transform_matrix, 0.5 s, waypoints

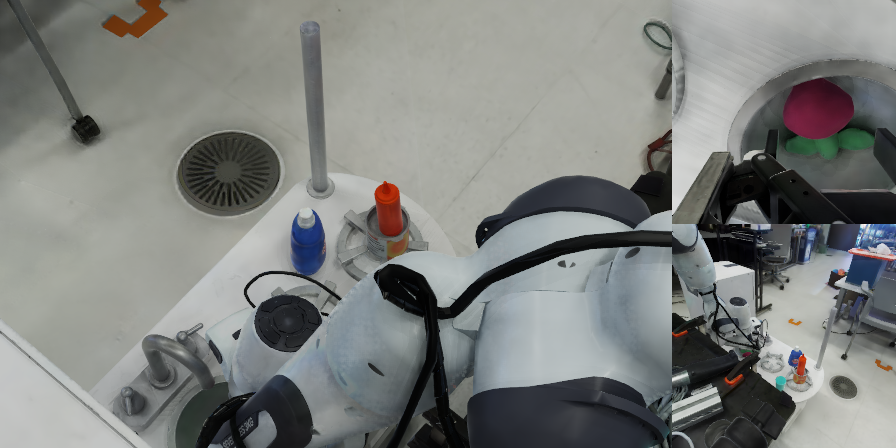R 576 211 15, 16 12 -98, -55 83 2, 71. Camera 233 424 1146, 35 -40 -85, -75 -66 0
matrix: -0.819 -0.550 0.161 0.576 -0.536 0.835 0.125 0.211 -0.203 0.016 -0.979 0.015; gripper: 0.071

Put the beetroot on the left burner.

matrix: -0.818 -0.553 0.158 0.574 -0.540 0.833 0.120 0.213 -0.198 0.013 -0.980 -0.024
